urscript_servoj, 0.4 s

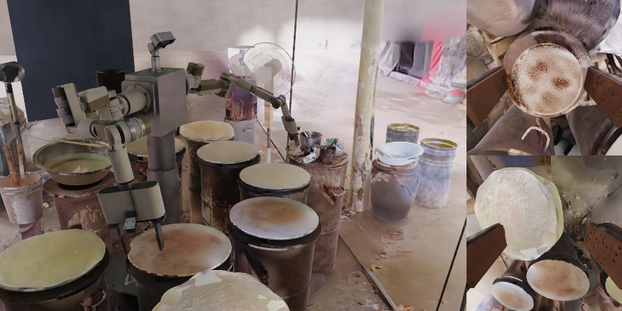R joints 13 20 -40 -89 -94 -135, 461 -900 338, 17 5 -98, -95 -26 -18, 83. L joints 20 14 -80 -74 55 -44, 512 775 108, 28 19 -94, 54 -84 -1, 84. Camera 985 -1676 916, -32 88 -34, 94 34 0
servoj([0.2260, 0.3549, -0.6966, -1.5589, -1.6435, -2.3489]) # right
rq_move(2) # right
servoj([0.3557, 0.2404, -1.4031, -1.2887, 0.9541, -0.7625]) # left
rq_move(0) # left

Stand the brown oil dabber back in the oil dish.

rq_move(0) # right
servoj([0.1632, 0.1330, -1.5599, -1.3123, 1.1480, -0.7591]) # left
